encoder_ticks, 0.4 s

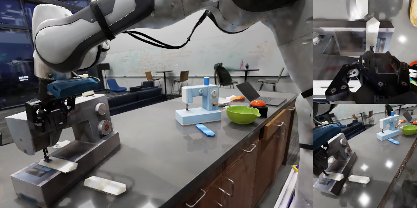R joints 26 23 13 -89 -12 130 16, 613 443 242, 29 15 -95, -45 90 0, 72. Camera 31 491 414, 74 -63 -25, -66 -75 -7
2341,2313,2199,1037,1917,3530,2232,72

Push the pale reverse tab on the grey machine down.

2343,2330,2198,1048,1913,3535,2234,72
